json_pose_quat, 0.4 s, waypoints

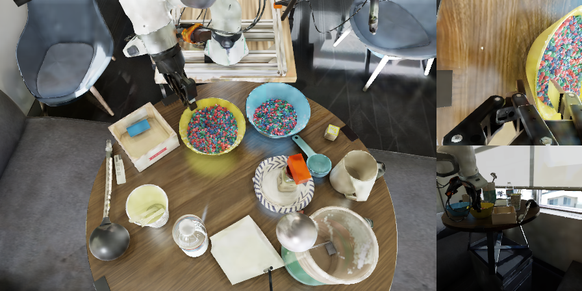R 449 -109 75, 33 29 -90, 69 57 44, 34. Camera 900 -31 719, -45 0 -89, 1 100 0
{"arm": {"position": [0.449, -0.109, 0.075], "rotation": [0.090, 0.415, 0.881, 0.209], "gripper": 0.034}}

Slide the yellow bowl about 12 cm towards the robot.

{"arm": {"position": [0.451, -0.103, 0.061], "rotation": [0.095, 0.402, 0.886, 0.211]}}
